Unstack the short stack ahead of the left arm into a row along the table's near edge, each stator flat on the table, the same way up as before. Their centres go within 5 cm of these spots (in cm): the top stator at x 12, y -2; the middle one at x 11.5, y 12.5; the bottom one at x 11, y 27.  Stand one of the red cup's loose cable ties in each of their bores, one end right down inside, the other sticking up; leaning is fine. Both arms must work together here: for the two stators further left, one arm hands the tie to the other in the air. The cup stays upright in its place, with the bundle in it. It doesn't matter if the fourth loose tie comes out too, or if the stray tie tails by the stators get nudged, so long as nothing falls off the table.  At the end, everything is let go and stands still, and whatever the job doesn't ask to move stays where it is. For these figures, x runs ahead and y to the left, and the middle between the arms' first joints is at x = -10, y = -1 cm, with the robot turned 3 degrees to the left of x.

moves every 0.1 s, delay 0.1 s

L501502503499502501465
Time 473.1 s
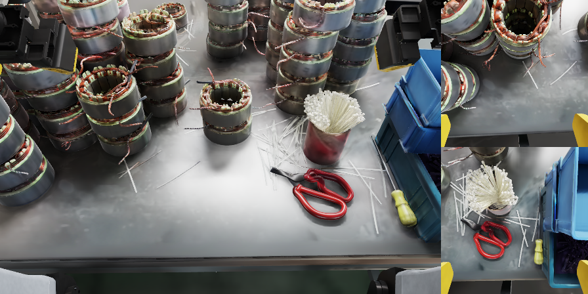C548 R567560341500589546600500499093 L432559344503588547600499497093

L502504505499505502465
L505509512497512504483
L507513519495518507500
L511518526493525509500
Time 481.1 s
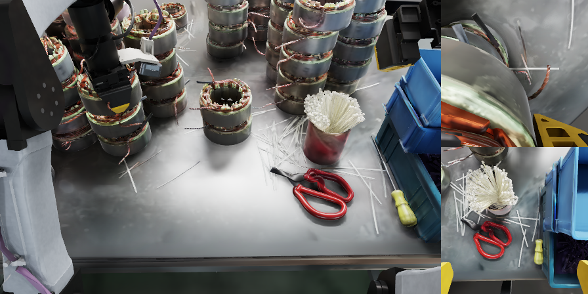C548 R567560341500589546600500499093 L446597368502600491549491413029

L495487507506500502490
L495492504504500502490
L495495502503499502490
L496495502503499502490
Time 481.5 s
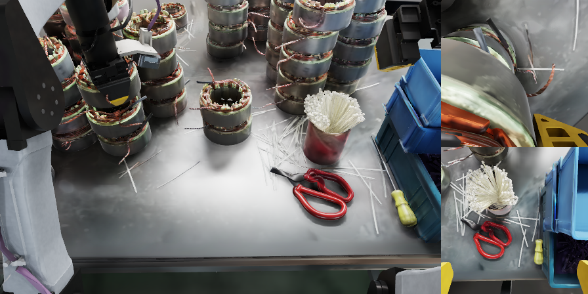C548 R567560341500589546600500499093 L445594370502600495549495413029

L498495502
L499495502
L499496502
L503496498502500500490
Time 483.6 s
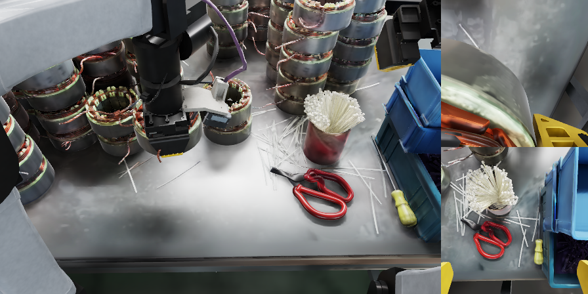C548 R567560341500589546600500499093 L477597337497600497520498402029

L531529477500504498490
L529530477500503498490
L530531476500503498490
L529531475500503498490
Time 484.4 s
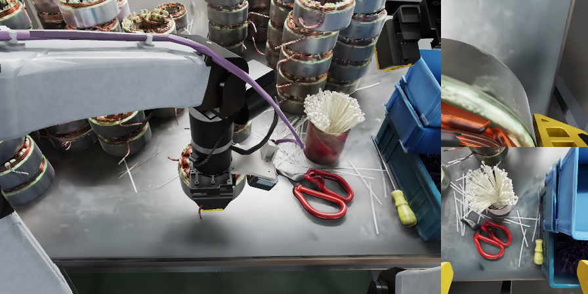C548 R567560341500589546600500499093 L494611321498600499503499400029

L520539481498502500490
L514542486
L508542490497498503490
L505541493497498504490
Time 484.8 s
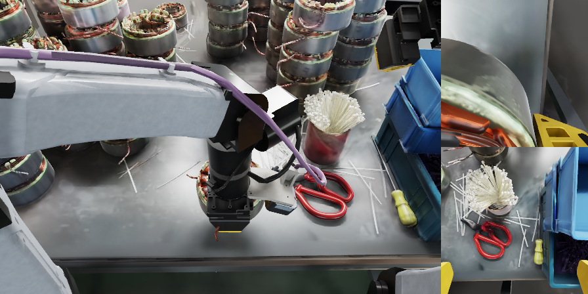C548 R567560341500589546600500499093 L501616316501600500498500400029

L503540495497498504490
L501538496497499504490
L500536497497499504490
L499535496497499504490
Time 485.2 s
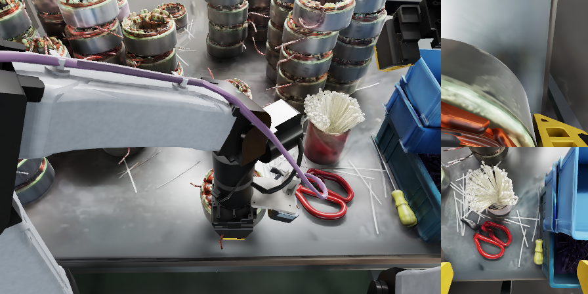C548 R567560341500589546600500499093 L502621315502600501498501400029

L498534496497499504490
L497534495497499505490
L497534495497499505490
L497532495497499505490
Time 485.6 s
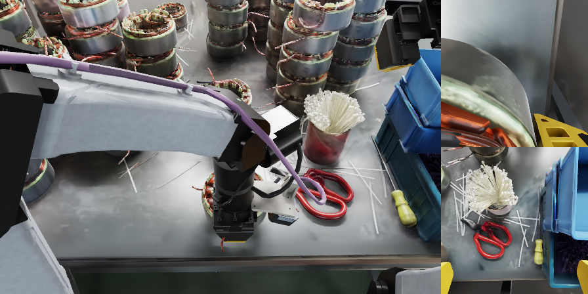C548 R567560341500589546600500499093 L503624315502600501498501400029

L496529495497499505490
L496526495497499505490
L496525494497499505490
L495525494497499505490
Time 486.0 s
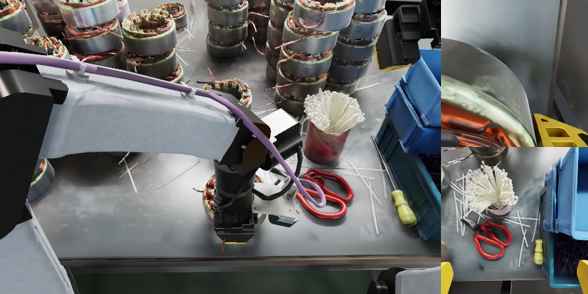C548 R567560341500589546600500499093 L503625316503600501499501400029

L495525494496499505490
L495522494497499505490
L495515496497499504490
L497506497
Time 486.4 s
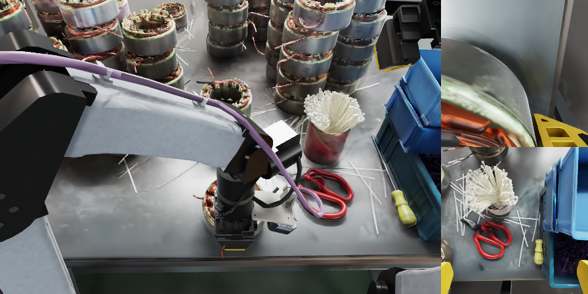C548 R567560341500589546600500499093 L502630314499600499499499400029

hold
hold
L499500500500500500530
L499501500500500501530
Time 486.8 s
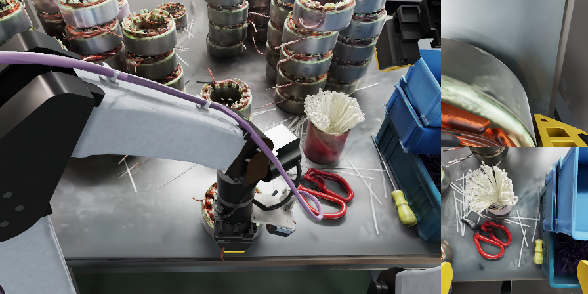C548 R567560341500589546600500499093 L502631314499600499499499400031

L499501499499500501524
L494504492496500502500
L491505489495500503500
L491505490495500503500
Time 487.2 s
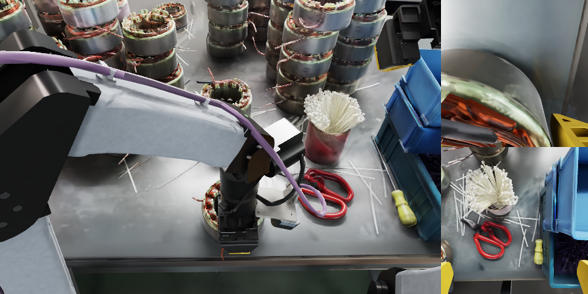C548 R567560341500589546600500499093 L504630317502600504500504400057

L491505490495500504500
L491505490495500504500
L492499491496500503500
L493493492496500502500
L495475494497500502500
L498458495
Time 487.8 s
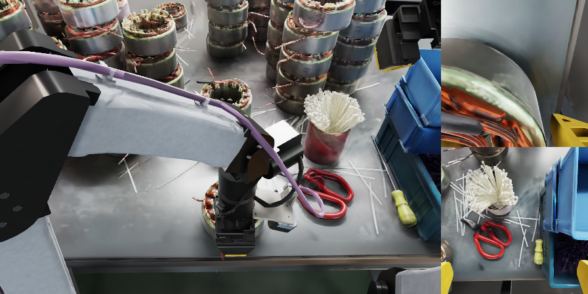C548 R567560341500589546600500499093 L502629316498600501500501400057

L497439503
L492430509499499498500
L469444524498494500500
L449462537496489502500
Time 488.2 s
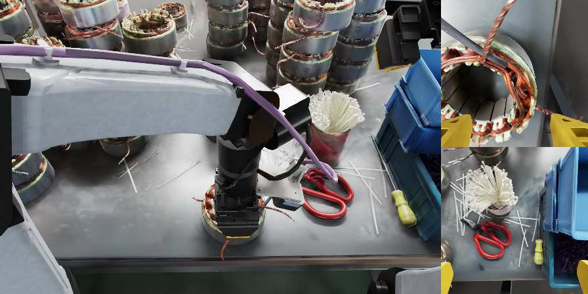C548 R567560341500589546600500499093 L503612318501600503501503400057

L436479546495487503500
L437484548496488502500
L443484549498491500500
L446485552498492500500
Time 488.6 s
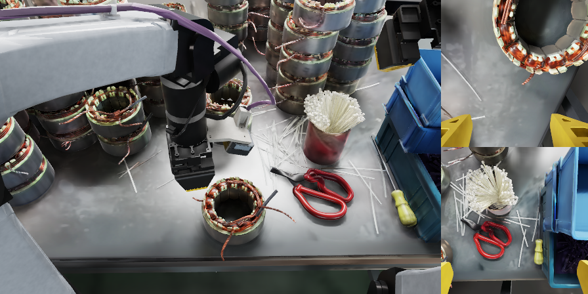C548 R567560341500589546600500499093 L482604334499600501522501403057

L446489553498492500500
L445494554496492501500
L445496551495492501500
L446495551496492500500
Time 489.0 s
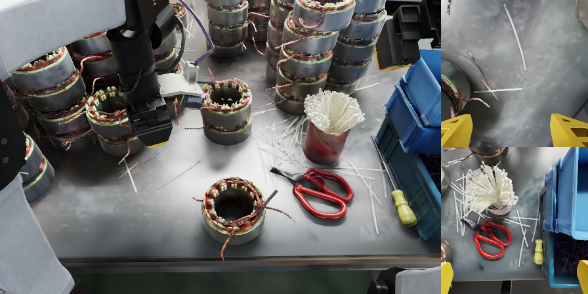C548 R567560341500589546600500499093 L463598353499600503538503408057

L453497543496493500500
L460499535495495500500
L473502522494498500500
L482505514494499499500
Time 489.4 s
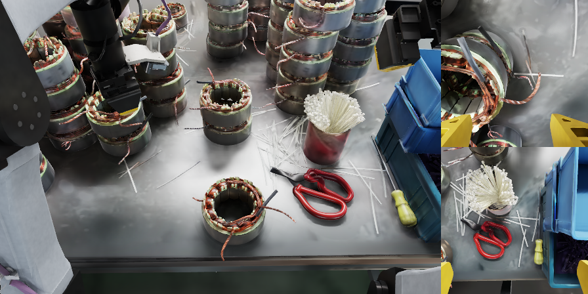C548 R567560341500589546600500499093 L448595368499600504549504413057

L490507504494501499500
L494508501495501499500
L497508501496502499500
L497508503496502499500
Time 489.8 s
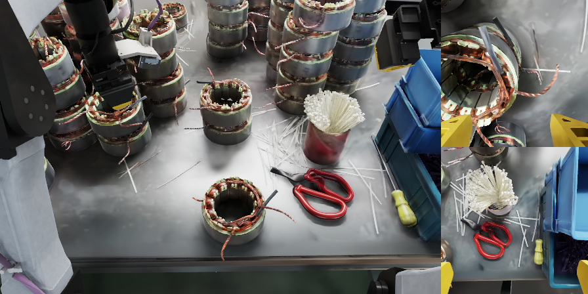C548 R567560341500589546600500499093 L445594370499600502550502414057

L497508503497502499500
L497509503497501499500
L498509502497501499500
L499506502
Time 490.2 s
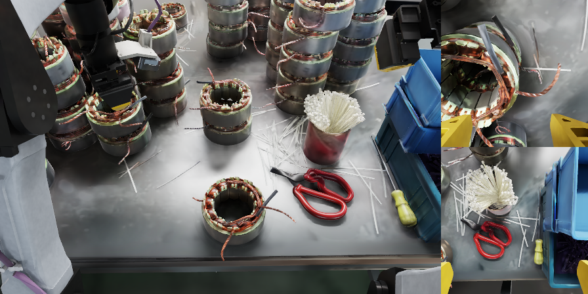C548 R567560341500589546600500499093 L445595370499600500550500413057

L501502501
hold
L501498500
hold
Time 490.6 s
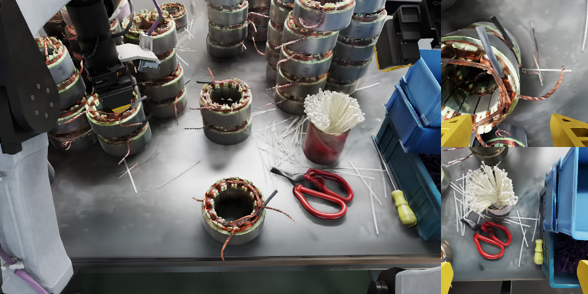C548 R567560341500589546600500499093 L445597371499600498549499413057

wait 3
L499503500
L499507500
L498518501
L496529501
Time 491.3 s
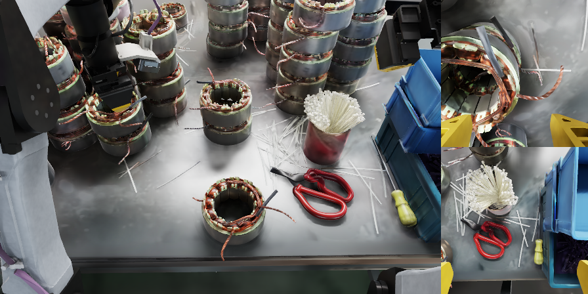C548 R567560341500589546600500499093 L445598370500600497549498413057

L496534503
L497530507504500500500
L499523510506500500500
L500515510507500500500
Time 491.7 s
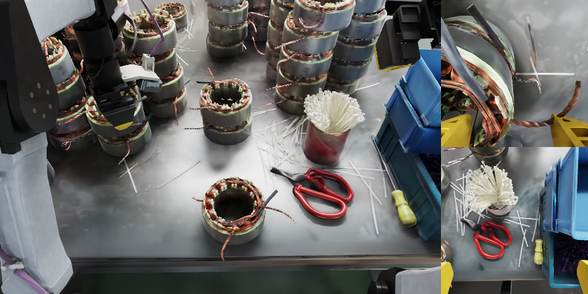C548 R567560341500589546600500499093 L444607368499600493549494413057

L500513509506500500500
L500511507506500500500
L500510506505500500500
L499509505505500500500
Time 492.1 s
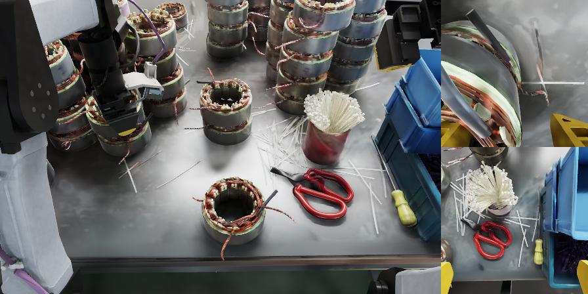C548 R567560341500589546600500499093 L444612369499600494549495413057

L500508505505500500500
L500505504504500500500
L500505504504500500500
L500506504504500500500
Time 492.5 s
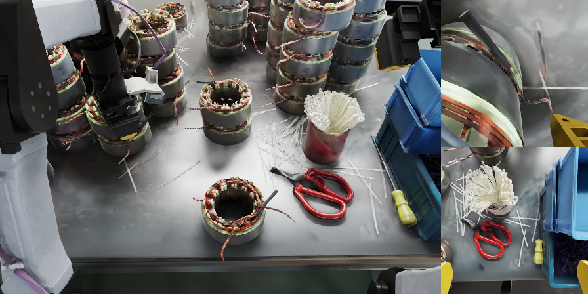C548 R567560341500589546600500499093 L444615370499600495549496413057

L500505503504500500500
L499503503503500500500
L500501503503500500500
L500500503503500500500
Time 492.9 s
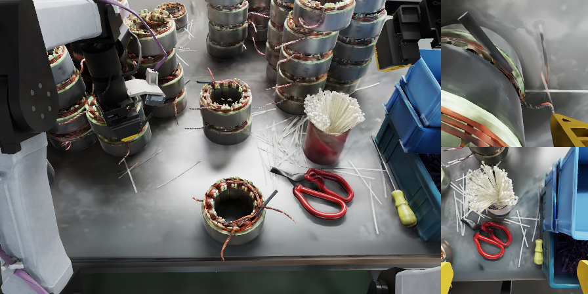C548 R567560341500589546600500499093 L444616370500600496549496413057

L500500503503500500500
L500500503503500500500
hold
hold
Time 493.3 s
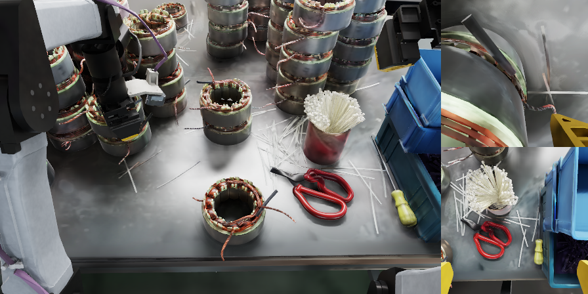C548 R567560341500589546600500499093 L444617370500600496549497413057

L499497501
L499496501
L499496500
L500496500
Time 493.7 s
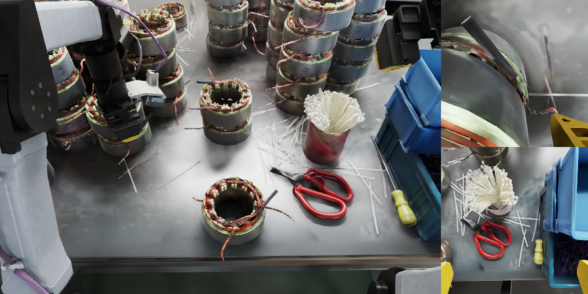C548 R567560341500589546600500499093 L444617371500600497549498413057

L500496500
L500497500
hold
hold
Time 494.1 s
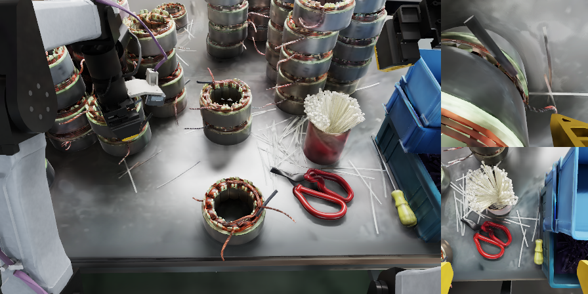C548 R567560341500589546600500499093 L444617371500600498549499413057

hold
L500500500500500500460
L500500499500500500460
L501500498499500500462
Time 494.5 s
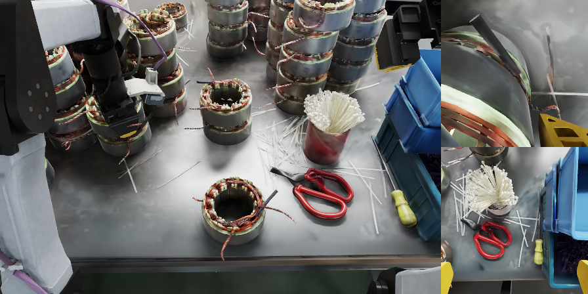C548 R567560341500589546600500499093 L443616371500600499550499413034

L500500498499500501472
L500500498499500501472
L500500499499500501472
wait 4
L499494499
L499488499
L499477499
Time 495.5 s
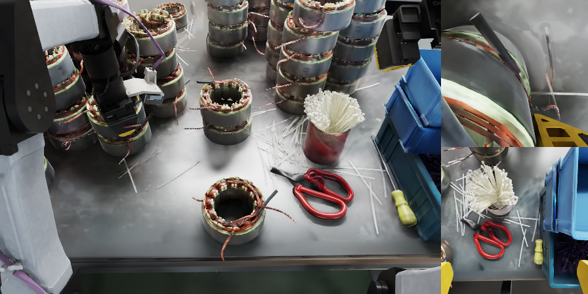C548 R567560341500589546600500499093 L443616371501600498550498413029

L499466502
L500464507503500501490
L500463512507500501490
L500466517510500501490
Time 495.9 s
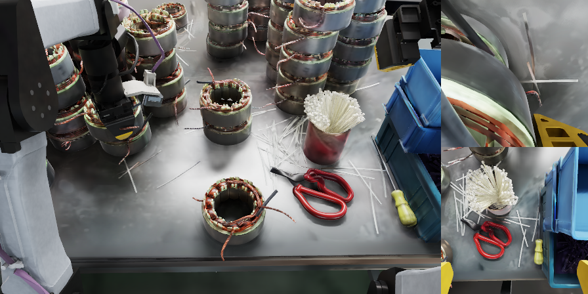C548 R567560341500589546600500499093 L443614366501599488550489414029

L500470520512500501490
L500472520512500500490
L500473520512500500490
L500473520512500500490
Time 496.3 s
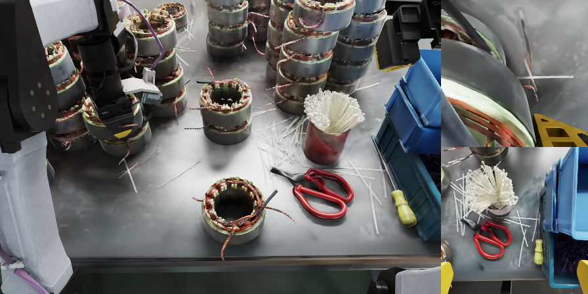C548 R567560341500589546600500499093 L443613366501599488550489414029

L500473520512500501490
L500475520512500501490
L500480516510500500490
L500485511508500500490
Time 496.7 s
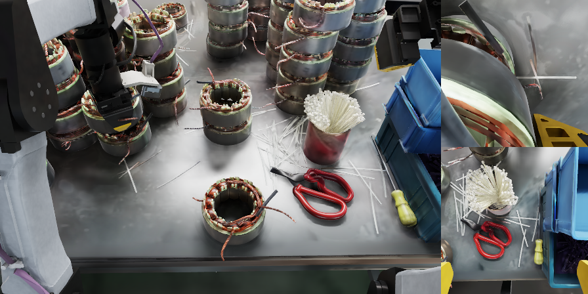C548 R567560341500589546600500499093 L443610368501600492550493414029

L500490506505500500490
L500491505505500501490
L500491505505500501490
L502492500504501500490
L503492495504502500490
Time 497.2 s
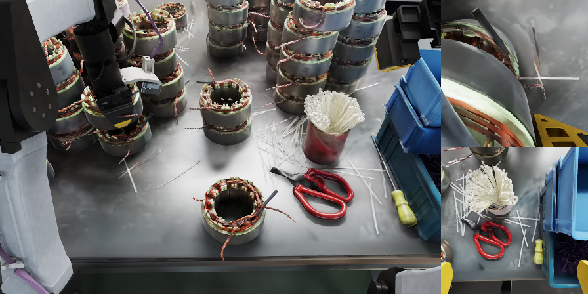C548 R567560341500589546600500499093 L444609369501600494549494413029

L508493481504506500490
L513496466502509500490
L511500469500508501490
L512504466498509501490
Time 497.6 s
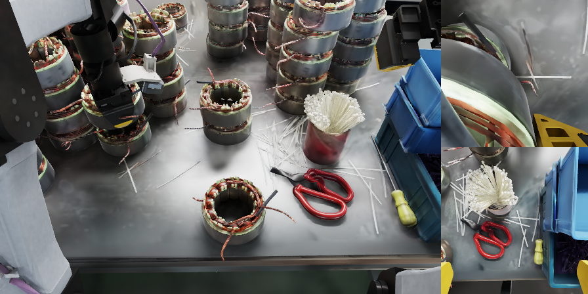C548 R567560341500589546600500499093 L446605364501600498546498411029

L512508467499510501490
L511511466500510501490
L512511462499512501490
L513511462500512501490
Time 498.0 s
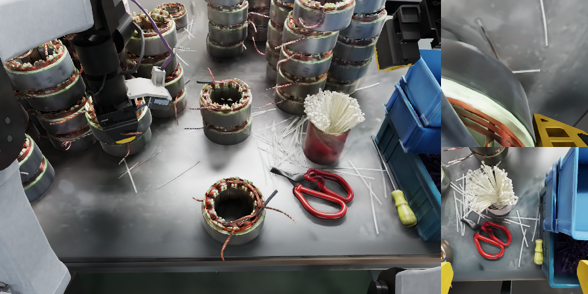C548 R567560341500589546600500499093 L451604352501600497538497407029

L512513466501512500490
L513518466500512501490
L513522466499512501490
L513525469499511501490
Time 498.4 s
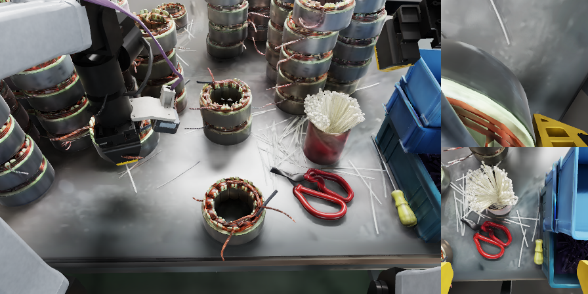C548 R567560341500589546600500499093 L456603339501600498527498404029

L513528469499511501490
L513531469499511501490
L512531472499510501490
L512534472499510501490
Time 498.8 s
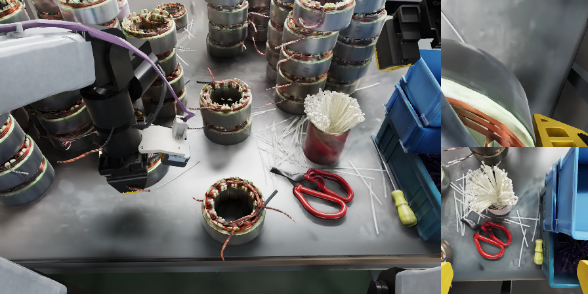C548 R567560341500589546600500499093 L461608327500600498514498401029

L512537472499510501490
L511537475499509501490
L508539481499505501490
L505538490
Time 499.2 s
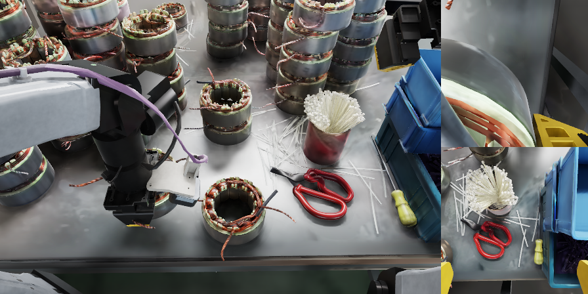C548 R567560341500589546600500499093 L465614317500600498500498400029

L504537496500499501490
L503533498
L502530500
L500529501
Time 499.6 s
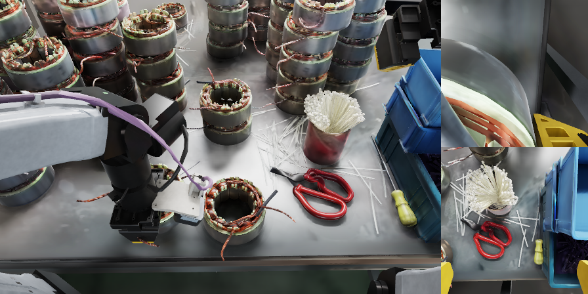C548 R567560341500589546600500499093 L466620314500600499499499400029

L499528500
L498528499497499502490
L498528498497499503490
L497529498496499503490
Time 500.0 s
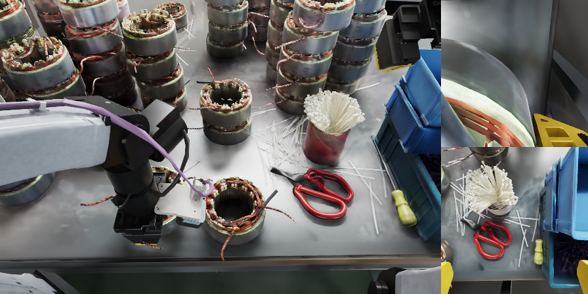C548 R567560341500589546600500499093 L467623314502600501499501400029

L497530498496500503490
L497528497496500503490
L496527497495500504490
L496525497495500504490
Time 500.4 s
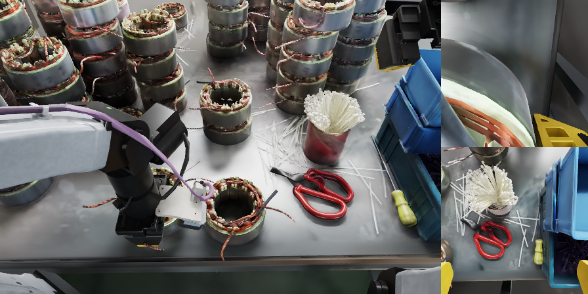C548 R567560341500589546600500499093 L467624315502600502499502400029

L496524497495499504490
L496524497495499504490
L496524496495500504490
L496521496495500504490
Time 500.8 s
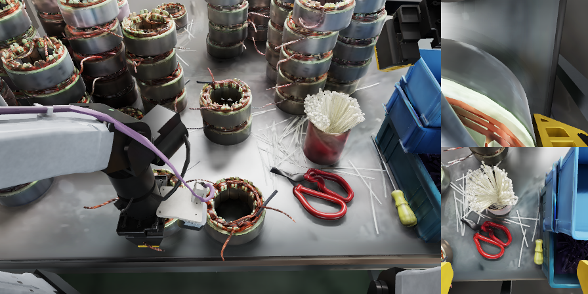C548 R567560341500589546600500499093 L467626315502600501499501400029

L496514497496500503490
L498507499
L499502501
hold
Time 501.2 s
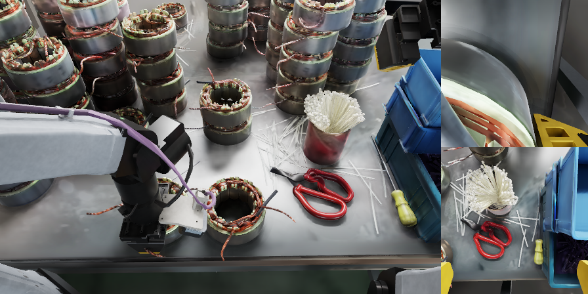C548 R567560341500589546600500499093 L466630314500600498499498400029

L497501498
L497501497
L497501497
L498500497499500501530
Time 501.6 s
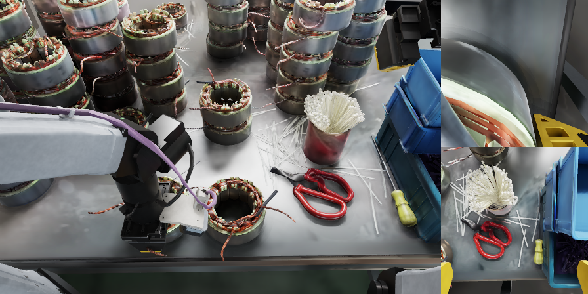C548 R567560341500589546600500499093 L467631314500600499499499400029

L498500497499500501530
L498500496499500501524
L496503488495500501500
L495505485494500501500
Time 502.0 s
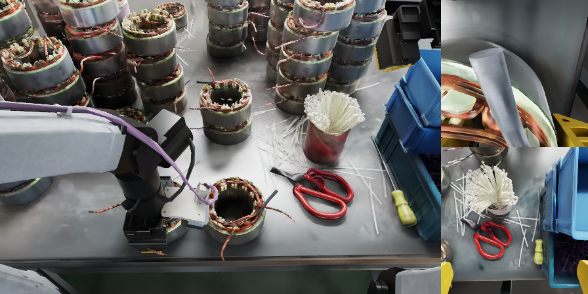C548 R567560341500589546600500499093 L467629318500600505499505400057

L495505486494500501500
L496505486494500501500
L496505486494500501500
L496499488494500501500
L498492491496500500500
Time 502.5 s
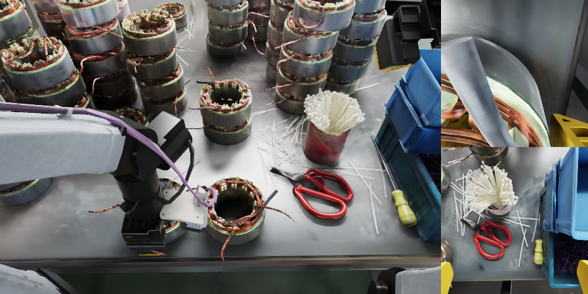C548 R567560341500589546600500499093 L466630316499600502499502400057

L500475495
L503460499
L503444507
L500437510
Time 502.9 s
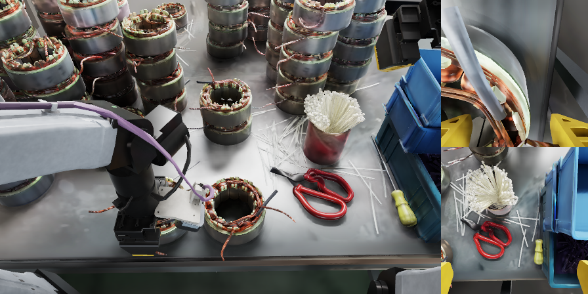C548 R567560341500589546600500499093 L466623315498600501499501400057

L488452525497493500500
L478470540496487500500
L472490553495483501500
L473502561495484501500
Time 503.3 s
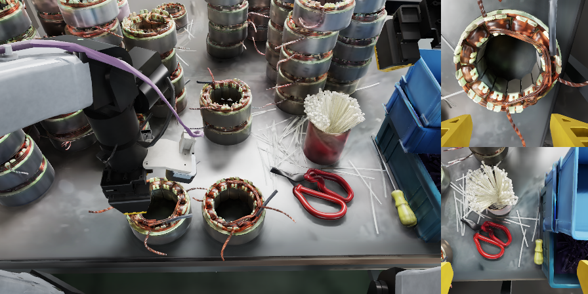C548 R567560341500589546600500499093 L462607326499600503511503401057

L476505566497485500500
L476504571499485499500
L476504571500485499500
L476504570500484499500
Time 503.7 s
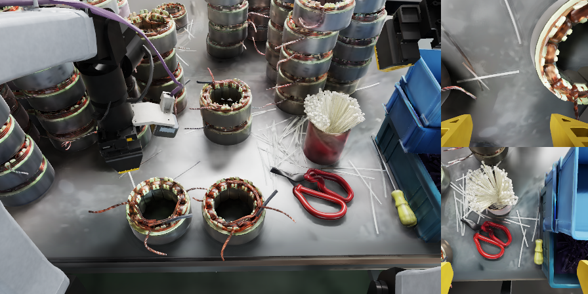C548 R567560341500589546600500499093 L452608347498600499531500405057

L479505559499486499500
L482506549498486499500
L487507532497489499500
L492507521497491499500
